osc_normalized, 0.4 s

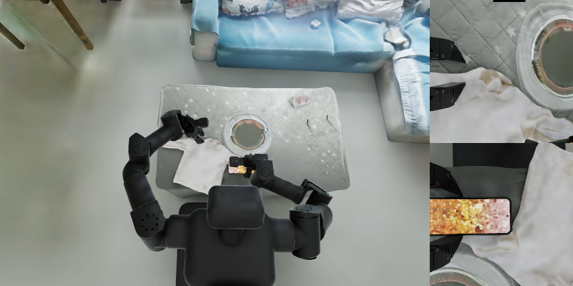R 317 -131 52, 0 8 -100, 100 0 0, 67. L 504 126 39, 0 -34 -94, -100 0 0, 34. Camera 45 49 1335, 31 0 -95, 1 -100 1

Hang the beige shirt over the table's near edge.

[0.000, 0.000, 0.000, 0.000, 0.000, 0.000, 0.52, 0.008, 0.034, -0.044, 0.000, -0.001, 0.011, 0.34]
